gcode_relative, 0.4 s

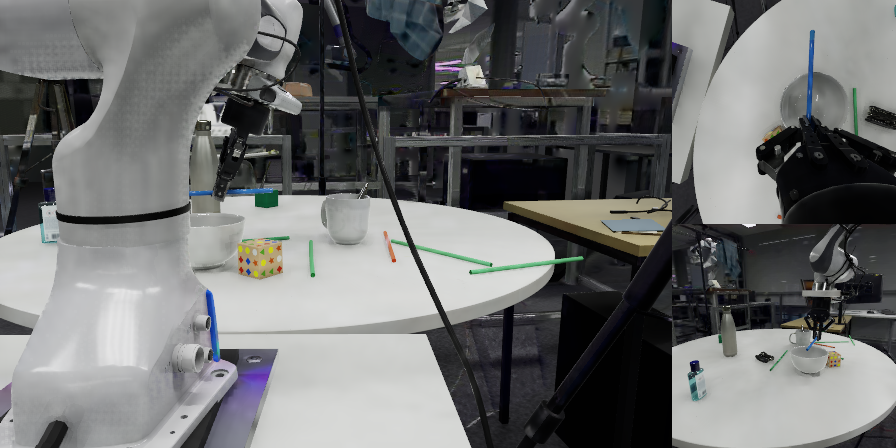R 460 10 131, -8 33 -94, 97 25 1, 8. Camera -490 -190 262, 98 0 -19, 0 -100 0

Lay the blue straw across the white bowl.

G91 G1 X3.6 Y0.8 Z-26.8 A0.0 B0.0 C0.0 S7.9
